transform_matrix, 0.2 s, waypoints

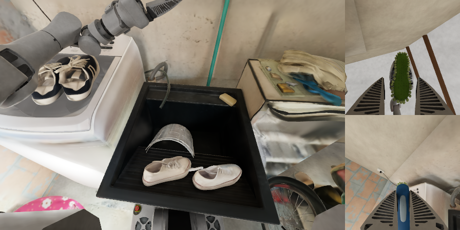R 591 -18 517, 68 71 -17, 27 -46 -84, 30. L 562 10 491, -3 -88 47, -27 46 85, 80. Base. Head 0 51. Camera 45 23 546, 64 -1 -77, -2 -100 -1
right matrix: 0.679 0.272 0.682 0.591 -0.528 -0.465 0.711 -0.018 0.510 -0.843 -0.172 0.517; gripper: 0.030
left matrix: 0.962 -0.270 -0.030 0.562 0.101 0.456 -0.884 0.010 0.252 0.848 0.466 0.491; gripper: 0.080
base: 0.000 0.000 0.000
head: 0.000 0.888

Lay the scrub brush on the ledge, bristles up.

right matrix: 0.682 0.268 0.680 0.591 -0.527 -0.465 0.711 -0.018 0.507 -0.844 -0.176 0.516; gripper: 0.020
left matrix: 0.962 -0.269 -0.033 0.561 0.099 0.460 -0.882 0.010 0.253 0.846 0.470 0.491; gripper: 0.082
head: 0.000 0.882
